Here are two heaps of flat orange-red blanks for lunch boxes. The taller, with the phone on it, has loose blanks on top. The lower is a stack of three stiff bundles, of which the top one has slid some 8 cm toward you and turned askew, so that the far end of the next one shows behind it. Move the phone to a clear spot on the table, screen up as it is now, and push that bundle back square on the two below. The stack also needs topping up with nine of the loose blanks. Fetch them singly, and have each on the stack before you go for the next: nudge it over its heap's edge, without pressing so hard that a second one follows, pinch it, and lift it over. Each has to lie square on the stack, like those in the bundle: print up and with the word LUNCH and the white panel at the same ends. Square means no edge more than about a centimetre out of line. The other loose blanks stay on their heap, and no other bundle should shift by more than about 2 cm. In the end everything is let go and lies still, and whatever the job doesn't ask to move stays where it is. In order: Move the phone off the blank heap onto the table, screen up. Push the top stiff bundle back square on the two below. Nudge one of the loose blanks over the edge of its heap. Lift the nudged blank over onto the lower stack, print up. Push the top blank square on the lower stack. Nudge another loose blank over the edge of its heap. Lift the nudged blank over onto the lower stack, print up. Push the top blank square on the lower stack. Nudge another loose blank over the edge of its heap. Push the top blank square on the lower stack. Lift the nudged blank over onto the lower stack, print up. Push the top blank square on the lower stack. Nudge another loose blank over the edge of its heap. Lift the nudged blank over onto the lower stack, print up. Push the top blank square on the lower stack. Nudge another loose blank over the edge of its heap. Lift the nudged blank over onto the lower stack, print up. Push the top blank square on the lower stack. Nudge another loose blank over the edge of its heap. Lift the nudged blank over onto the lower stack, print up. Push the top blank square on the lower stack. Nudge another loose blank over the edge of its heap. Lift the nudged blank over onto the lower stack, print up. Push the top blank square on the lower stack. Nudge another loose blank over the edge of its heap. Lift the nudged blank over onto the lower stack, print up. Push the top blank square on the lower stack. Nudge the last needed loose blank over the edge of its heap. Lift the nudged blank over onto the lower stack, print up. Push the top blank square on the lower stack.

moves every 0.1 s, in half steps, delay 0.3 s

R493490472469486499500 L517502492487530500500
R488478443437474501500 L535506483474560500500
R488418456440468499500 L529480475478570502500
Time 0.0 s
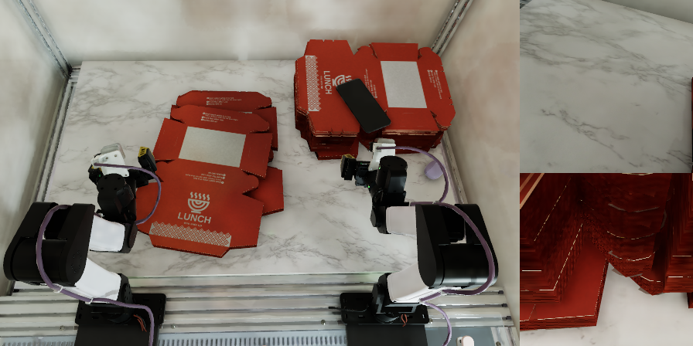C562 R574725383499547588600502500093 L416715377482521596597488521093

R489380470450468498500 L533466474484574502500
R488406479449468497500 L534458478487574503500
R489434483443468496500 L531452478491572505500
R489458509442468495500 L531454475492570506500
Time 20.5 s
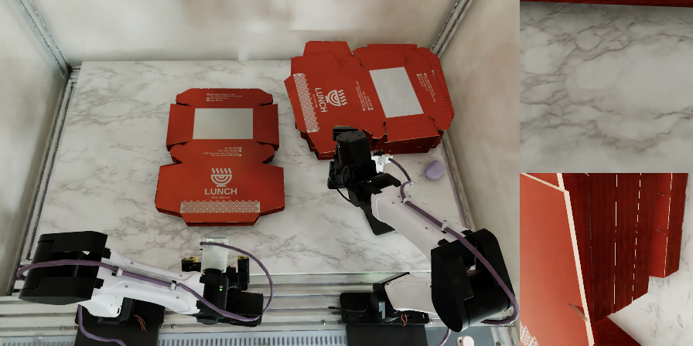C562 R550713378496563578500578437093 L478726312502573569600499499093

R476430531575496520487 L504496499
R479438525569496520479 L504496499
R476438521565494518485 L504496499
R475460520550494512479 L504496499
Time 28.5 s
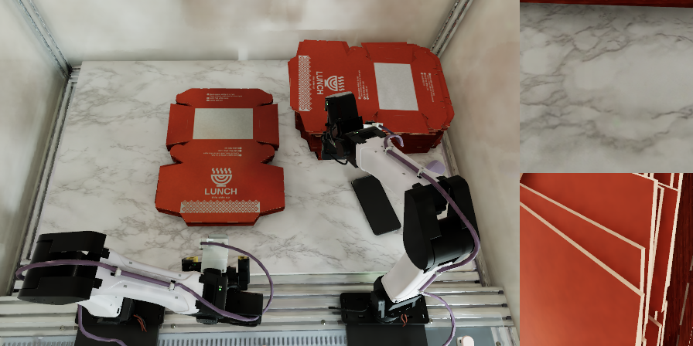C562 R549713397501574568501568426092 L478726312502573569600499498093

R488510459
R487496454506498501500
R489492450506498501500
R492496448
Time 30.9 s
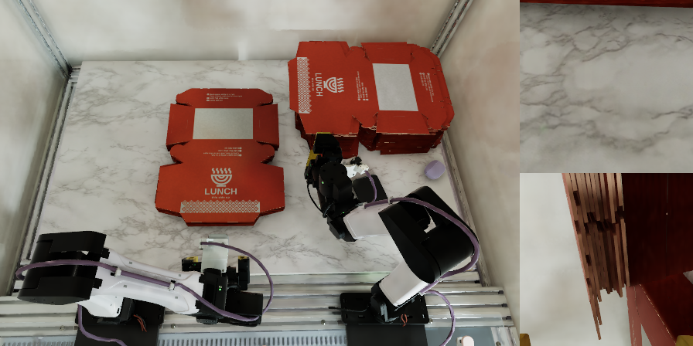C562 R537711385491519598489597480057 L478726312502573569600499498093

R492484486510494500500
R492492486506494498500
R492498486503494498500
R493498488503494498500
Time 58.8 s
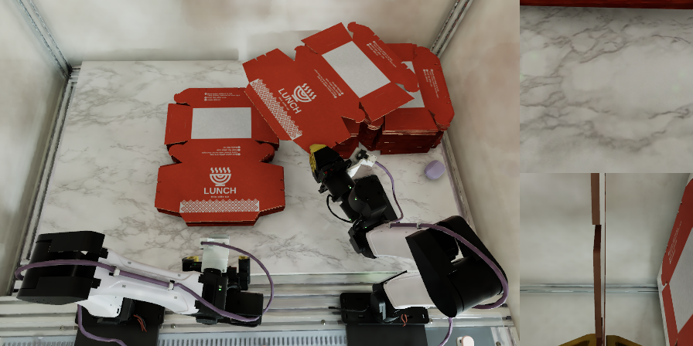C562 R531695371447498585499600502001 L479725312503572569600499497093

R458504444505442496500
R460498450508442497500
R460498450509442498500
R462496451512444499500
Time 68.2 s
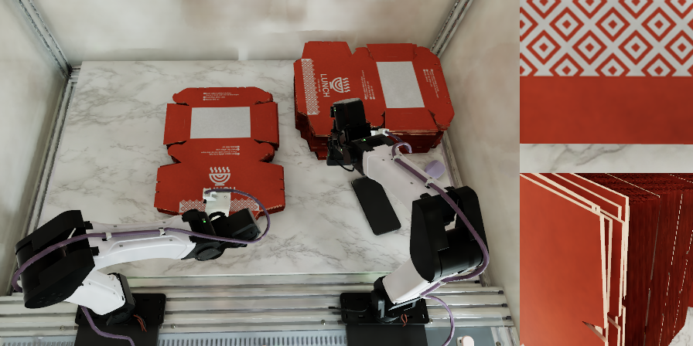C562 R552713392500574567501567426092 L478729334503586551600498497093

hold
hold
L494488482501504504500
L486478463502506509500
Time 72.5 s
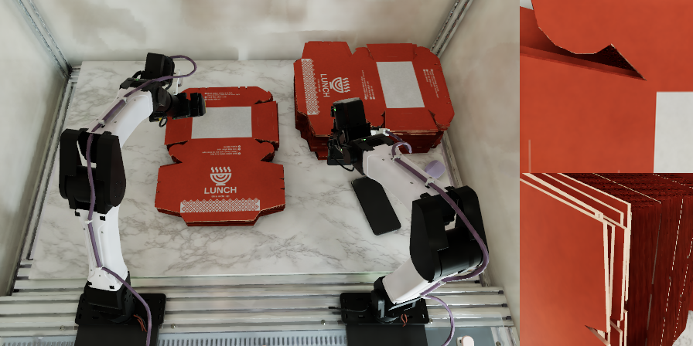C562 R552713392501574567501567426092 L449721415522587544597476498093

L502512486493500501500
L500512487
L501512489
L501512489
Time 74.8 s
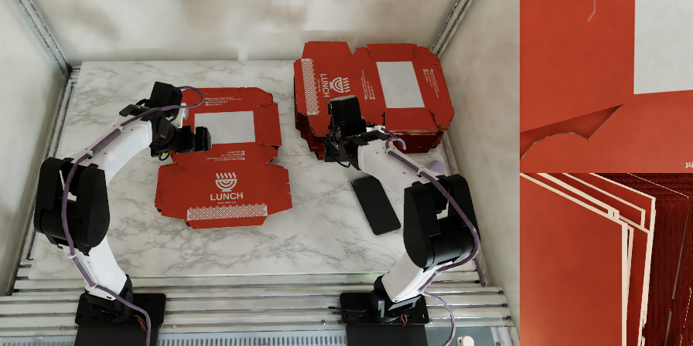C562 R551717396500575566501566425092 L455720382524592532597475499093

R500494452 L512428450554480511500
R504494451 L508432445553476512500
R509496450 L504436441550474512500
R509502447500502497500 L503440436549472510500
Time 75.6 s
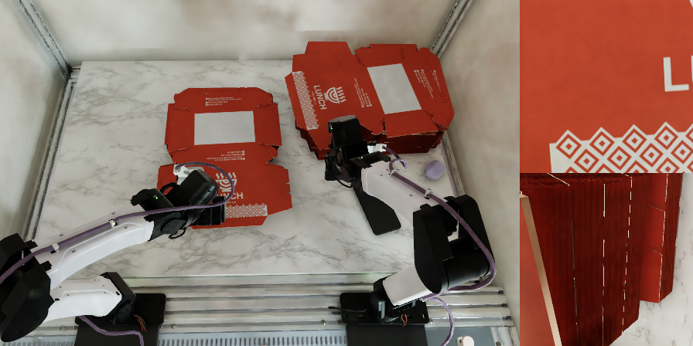C562 R551719384499575567502567425092 L465721340511587548599490494093

R491422512556498509500 L534476443544474491500
R486436514566498512500 L545496444539484492500
R480444513567496514500 L561510442535496493500
R476444519568494515500 L556490474530496486500
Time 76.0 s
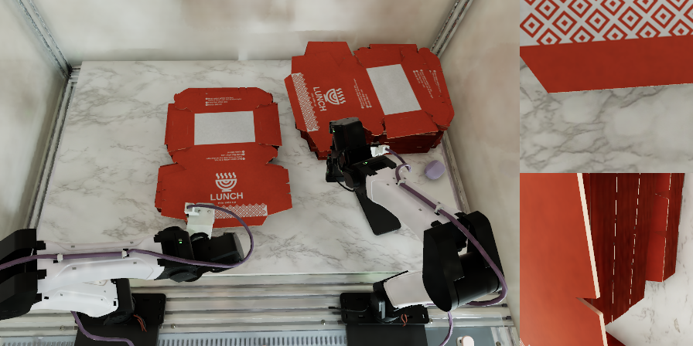C562 R550712382498570572501572430092 L470722321504583556600499494093

R479440522572494517500 L551466506525494477500
R481434518575492520488 L544446529523492474500
R480434513575490520488 L540444532523496477500
R479444506569488520479 L540446532521498478500
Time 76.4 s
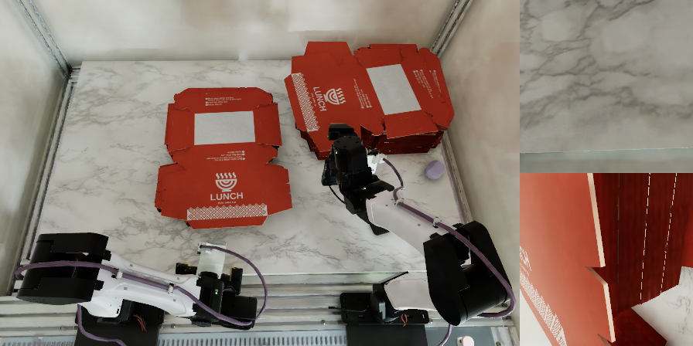C562 R547711382492551586498586449092 L473732308498579561599509492093

R478448502565488518485 L538446531521498481500
R478470502547488511479 L532452528520500484500
R481492502531490506486 L521462524517500489500
R483482498524492504493 L509476518513502494500
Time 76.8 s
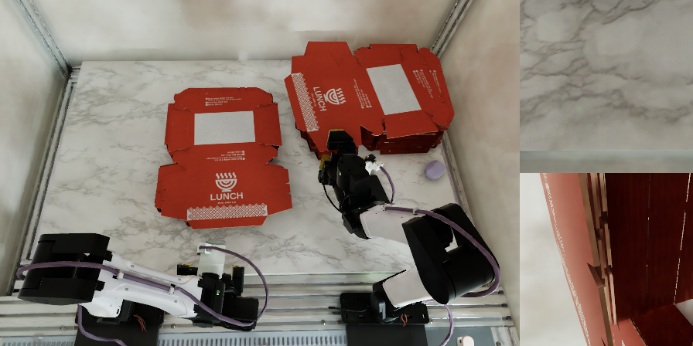C562 R545712384487528595492595471070 L475730308500578563600504495093

R489476493518492504500 L503486513509500498500
R491468489518492504500 L501492507
R494472489514494502500
R496480488512494499500
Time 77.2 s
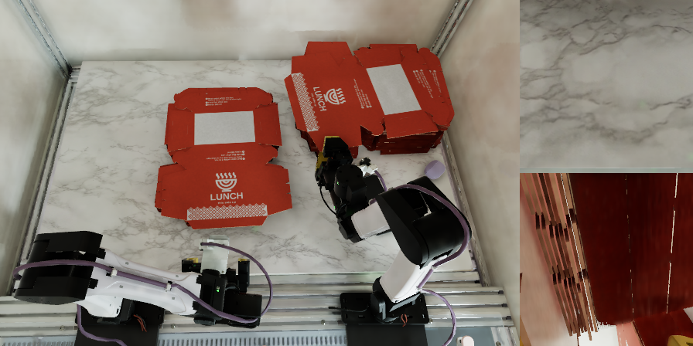C562 R544715386485520597490597479053 L478725311504573568600499496093

R496486488509494498500
R496486488507496499500
R495486494506496501500
R498488497
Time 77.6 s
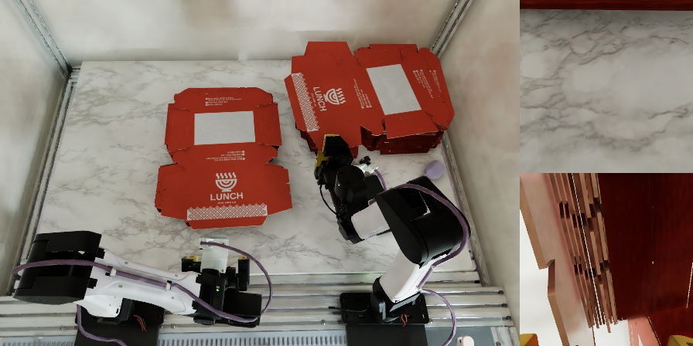C562 R543713386484516597489598482053 L478725312504572569600498496093

R497490500
R499494498
R502494499
R502496499
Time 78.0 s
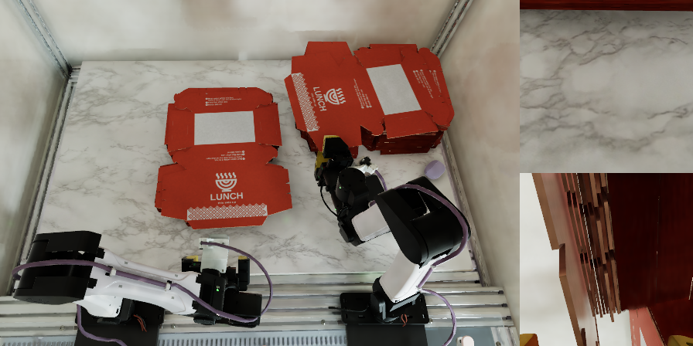C562 R543712385481514597490598484053 L478725312504572569600498496093

R500496500
hold
hold
hold
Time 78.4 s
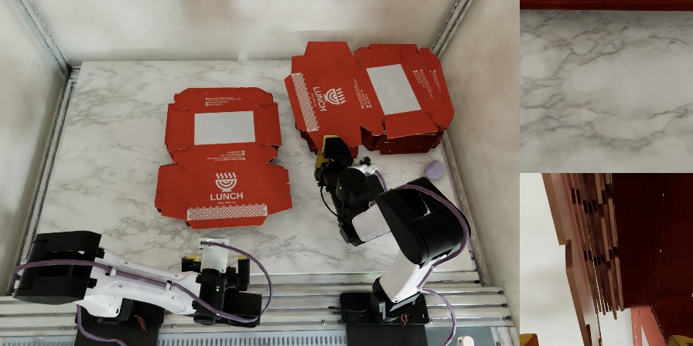C562 R543712385481513597490598485053 L478725312504572569600498496093

L525510516488496497500
L549520533476490496500
L563524547471484495500
L570532544471486495500
L567536539472488497500
L564534539472488497500
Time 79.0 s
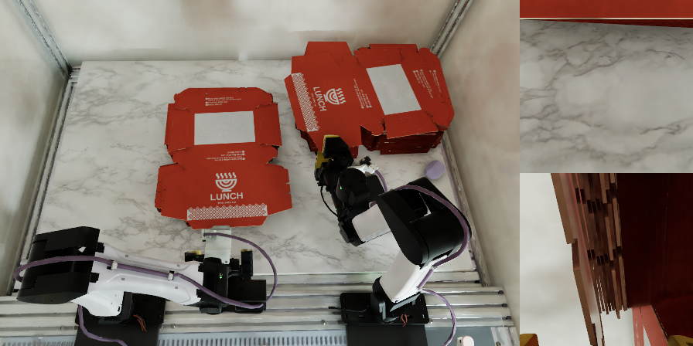C562 R543711385481513597490598485053 L481724316501575566600497502093

L559532543475490497500
L553530542478490497500
L533526538486496498500
L516524533492500496500
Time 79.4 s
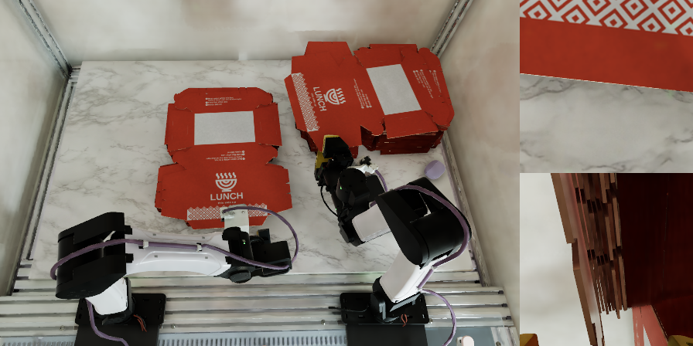C562 R543711385481513597490598485053 L490726326496583556599497512093

L495522522496506498500
L489518519498508497500
L484518512498510497500
L485512510499510496500
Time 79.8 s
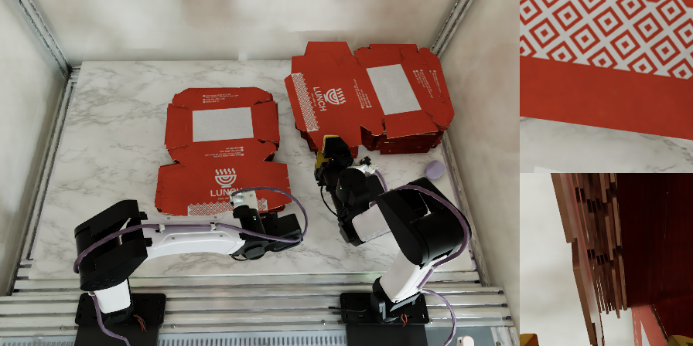C562 R542711385481513597490598485053 L494726333494585552598496517093

L487508510500508497500
L486510508503506500500
L488510507
L489510506
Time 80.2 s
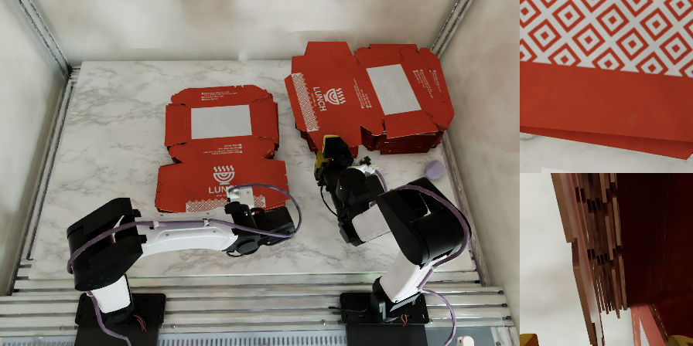C562 R542711385481513597490598485053 L492727335496586550599497513093

L492508506
L493508508
L493508508
L493508508
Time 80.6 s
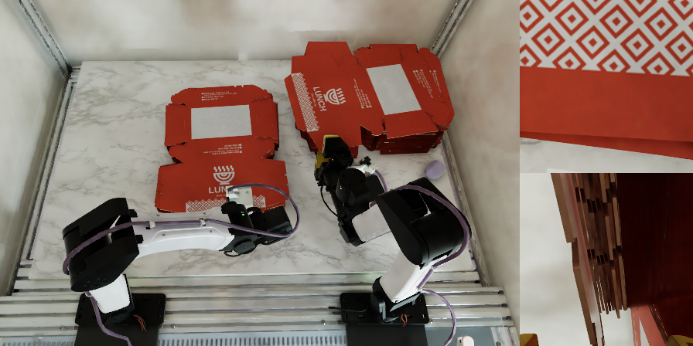C562 R542711385481513597490598485053 L491728335497587550600498509093

L495506507
L496502508
L498500507
L498498507
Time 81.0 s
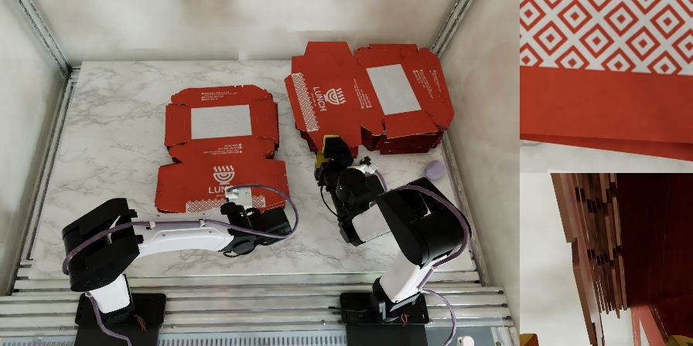C562 R542711385481513597490598485053 L491729335498587550600498509093

L497498505
L497498505
L497498505
L497498505
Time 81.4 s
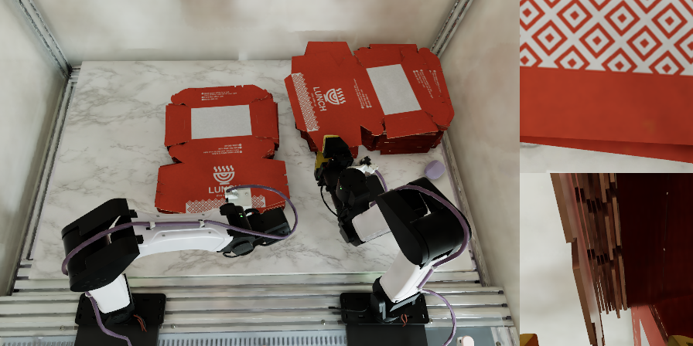C562 R542711385481513597490598485053 L491729335498586550600497509093

L497498505
L497498505
L497498505
L498498504
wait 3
R510510477493502485500 L497496474499504506500
R520520451484502470500 L493492449497508512500
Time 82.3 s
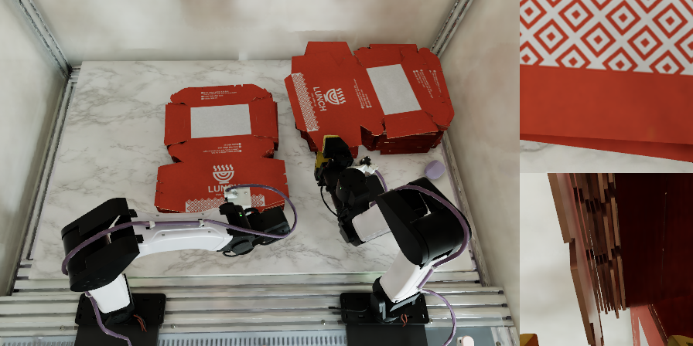C562 R542711385481513597490598485053 L490729336498586551600497509093

R520524431481494459504 L503448452496528511500
R521536423477490452500 L515406460493550508500
R510554431474476444500 L512406496490568500500
R500566436472460438500 L504426525490580497500
R489558447478448436500 L477470549488588501500
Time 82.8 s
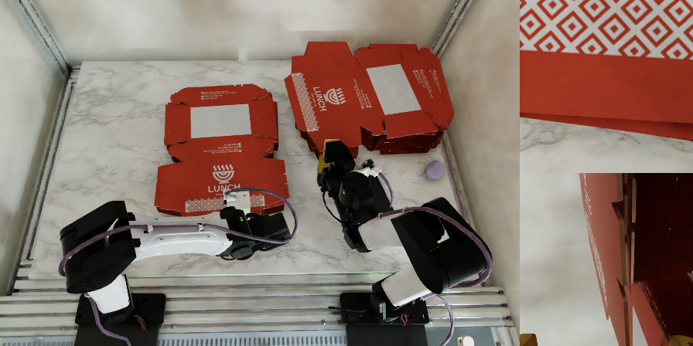C562 R543708378479516596498599483055 L489725334496584554600501507093

R483548452484442434500 L468506556488596504500
R481546454488438433496 L472516555487602503500
R478536456492436435500 L486508557489608496500
R479526458497434438495 L495498565491610489500
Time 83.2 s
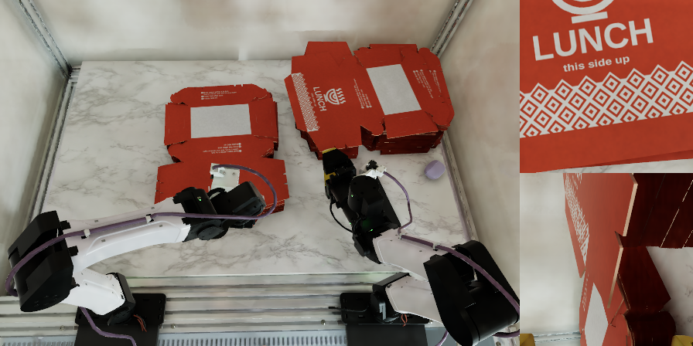C562 R542709371469528591525595480056 L479712343507583555599502485093

R479524458501432440500 L500494571493610485500
R481524456504432441500 L499496567492608483500
R483524455505432442500 L500496568494608482500
R485528458507430444494 L498490568494606479500
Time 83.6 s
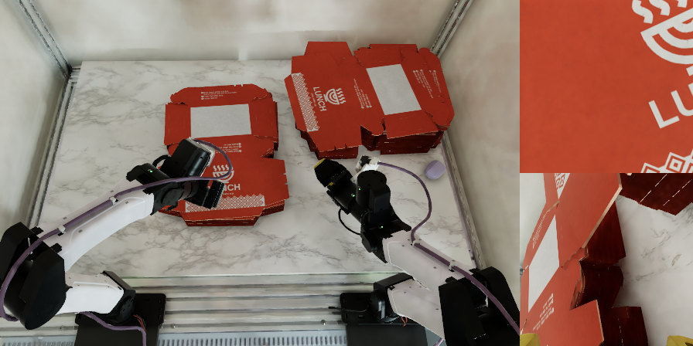C562 R540712365454541579556582489052 L461715358516588546591506458093

R486530460506430447494 L494490563493604478500
R488530469508428448491 L494490561490602475500
R489534473509428450494 L493492556491600472500
R494532479511428453490 L492492552488598469500
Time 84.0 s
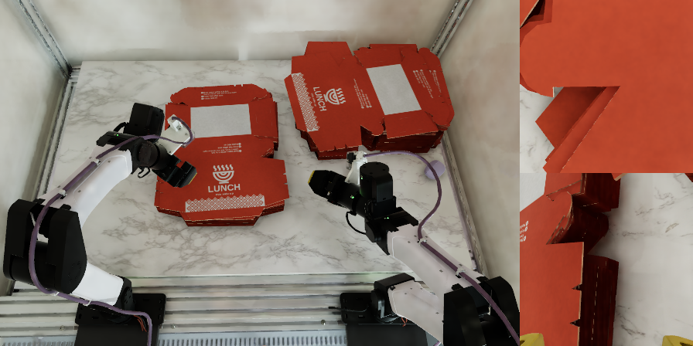C562 R537714360444553564575565512047 L446716373526591533574504432093

R494530479512428454492 L493490549487594467500
R494530482514426456489 L498494552490590467500
R492530481513424459492 L502502552491586466500
R490530477513422462489 L526536546494578467500
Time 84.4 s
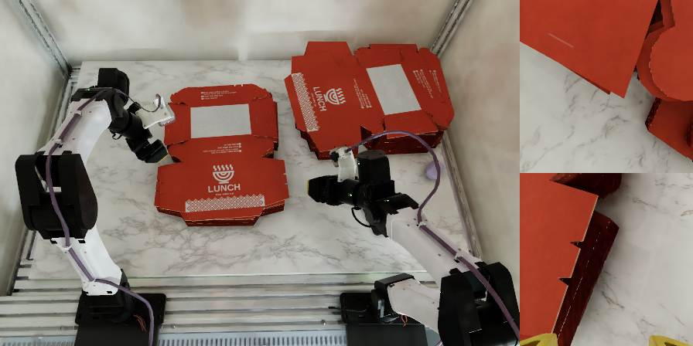C562 R535716357440564548580544541035 L431716390533592519547501412093

R486530473513420462492 L545564541497570467500
R487530474513420462489 L571574515494552467500
R493532478513420462493 L582564504496536465500
R497534480513422462492 L585534492496524465500
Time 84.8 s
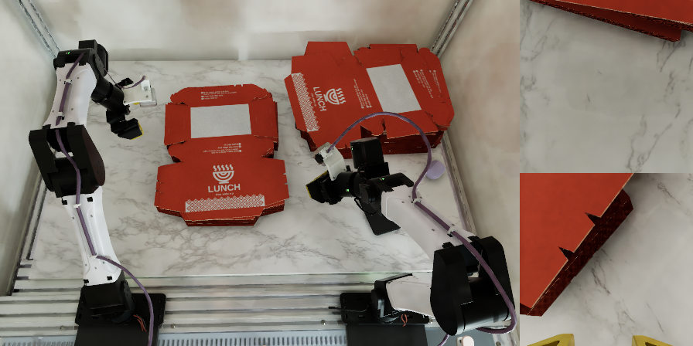C562 R533718358441573533568523570021 L419718406536593508518501402093

R501534482513424464495 L585512494498520466500
R494534487511434469491 L582510497498518466500
R487534493509444475494 L580508498498516466500
R479550483500464484500 L579510496498516466500
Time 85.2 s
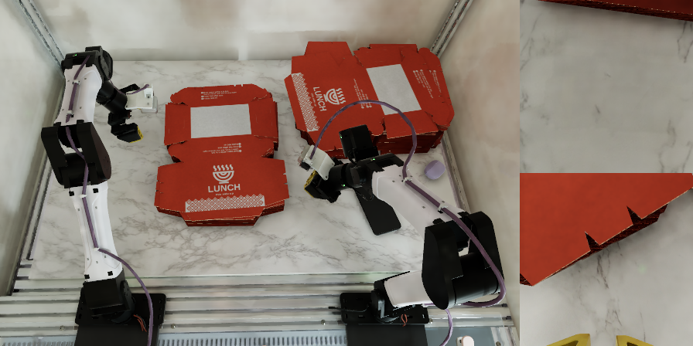C562 R531720358444580520540505592008 L419727408536593501506499400093

R475564474491480492500 L579510496498514466500
R486556476488490494500 L572506497498512468500
R496546482489496496500 L557500498498508471500
R504534486492498496500 L539494497499504476500
